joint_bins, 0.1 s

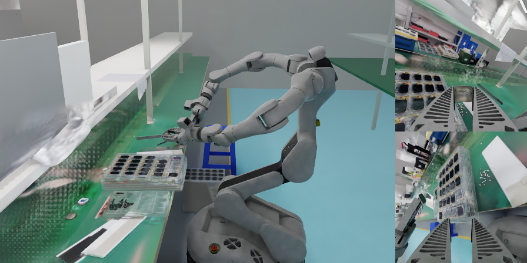R joints 11 -50 -119 -75 149 -43 7, 355 -52 162, 25 75 -61, 1 -64 -77, 47. L joints 9 73 111 -115 -100 -22 7, 418 129 214, 84 -49 -24, -36 -83 43, 41. Base. Camera -70 1716 833, 19 -92 -34, -98 -20 0

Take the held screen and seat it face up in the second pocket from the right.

120 128 131 143 125 112 153 104 133 127 128 131 134 116 114 73 128 128 128
